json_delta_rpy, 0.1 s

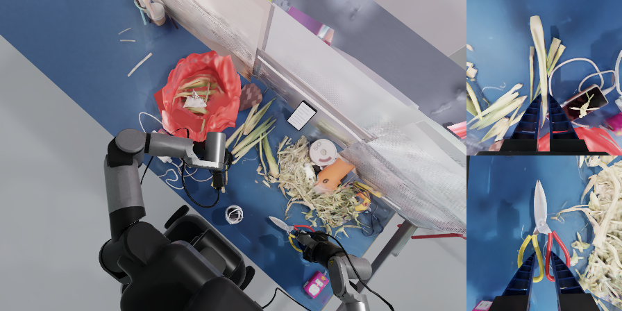R 319 -223 46, -3 34 -94, 99 10 0, 31. L 330 248 55, -1 0 -100, -74 67 1, 13. Camera 261 118 1230, 11 8 -99, 65 -76 1

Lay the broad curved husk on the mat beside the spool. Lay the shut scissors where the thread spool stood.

{"right": {"position": {"x": 1.7, "y": -14.1, "z": -0.2}, "rotation": {"roll": -0.3, "pitch": 0.0, "yaw": 1.2}, "grip": 0.20}, "left": {"grip": 0.05}}
